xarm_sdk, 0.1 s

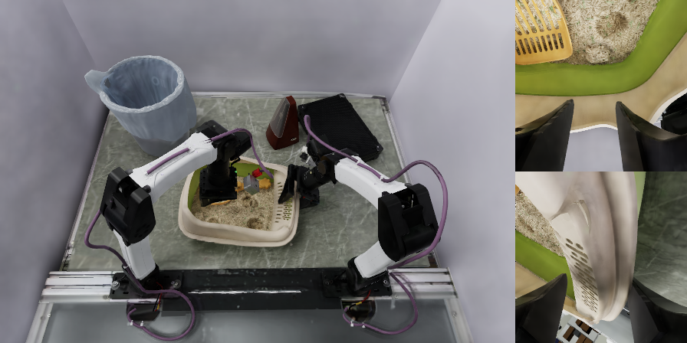R 229 -116 86, 4 53 -85, -8 -84 -53, 60. L 220 134 148, -11 7 -99, -99 -7 11, 47. Camera -177 8 946, 52 -3 -86, -1 -100 2
right.set_servo_cartesian([229.3, -115.6, 86.3, -148.1, 0.7, -5.3])
right.set_gripper_position(584)
left.set_servo_cartesian([220.4, 134.0, 147.6, 173.9, 4.4, -86.6])
left.set_gripper_position(456)

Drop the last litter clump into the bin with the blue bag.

right.set_servo_cartesian([229.1, -115.5, 86.3, -148.0, 0.8, -5.4])
right.set_gripper_position(199)
left.set_servo_cartesian([206.6, 146.5, 121.0, 170.8, 14.9, -92.9])
left.set_gripper_position(466)
